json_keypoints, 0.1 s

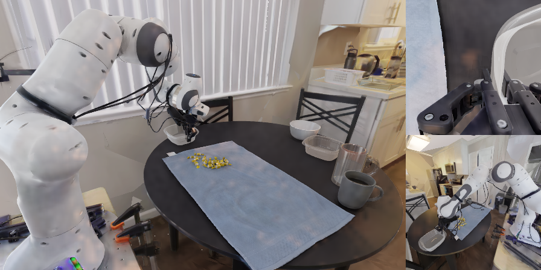R 579 422 41, 3 22 -97, 8 97 23, 17. Camera 58 -499 528, 51 76 -40, 83 -55 0
{"arm": {"points": [576.1, 395.5, 158.2, 577.9, 404.4, 37.2, 580.7, 440.3, 45.5]}}

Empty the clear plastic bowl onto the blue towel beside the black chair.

{"arm": {"points": [574.9, 394.5, 158.4, 576.6, 411.0, 39.1, 578.2, 430.8, 43.6]}}
